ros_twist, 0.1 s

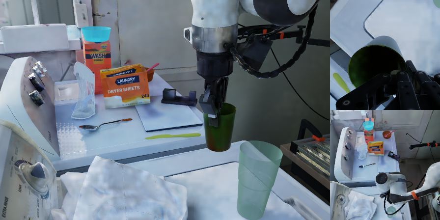R 509 -60 158, -11 -7 -99, 70 70 -13, 4. Camera 817 486 445, -30 -87 -39, -94 33 0

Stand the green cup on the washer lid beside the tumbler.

twist: {linear: {x: 0.001, y: 0.062, z: -0.105}, angular: {x: -0.03, y: -0.02, z: 0.01}}
gripper: {position: 0.000}
